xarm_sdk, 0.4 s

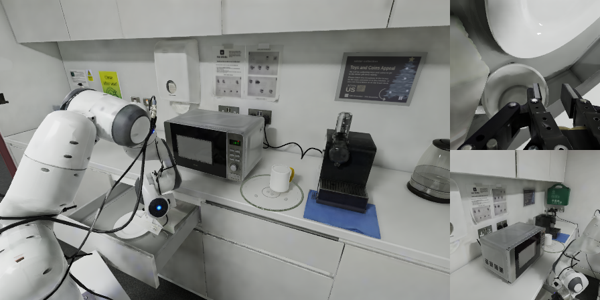R 454 337 -129, 30 77 -56, -55 62 56, 29. Camera 38 -539 580, 67 61 -42, 67 -74 -1
arm.set_servo_cartesian([453.6, 337.4, -129.1, 134.5, 37.7, -170.5])
arm.set_gripper_position(281)

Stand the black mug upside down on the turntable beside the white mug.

arm.set_servo_cartesian([467.3, 348.1, -135.7, 134.8, 38.2, -170.1])
arm.set_gripper_position(288)
